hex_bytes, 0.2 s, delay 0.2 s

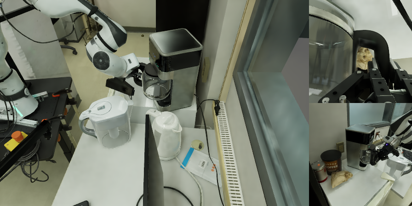R -100 687 893, 29 70 65, -91 -2 42, 20. Camera 967, 0 71 70, 100 0 0

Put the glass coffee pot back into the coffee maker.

7D87AD82D7F17F77EDFF4
